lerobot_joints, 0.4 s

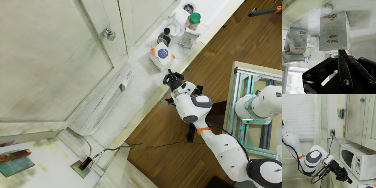R joints 85 74 -60 -146 31 177 76, 502 -114 148, 36 -77 -52, 90 43 -1, 0. Camera 612 209 1201, 3 -14 -99, -98 -21 1
{"j1.pos": 85.2, "j2.pos": 73.8, "j3.pos": -60.0, "j4.pos": -146.4, "j5.pos": 30.8, "j6.pos": 177.3, "j7.pos": 76.4, "grip.pos": 0}

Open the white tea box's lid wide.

{"j1.pos": 82.2, "j2.pos": 75.8, "j3.pos": -58.7, "j4.pos": -143.5, "j5.pos": 31.3, "j6.pos": 176.0, "j7.pos": 78.0, "grip.pos": 0}
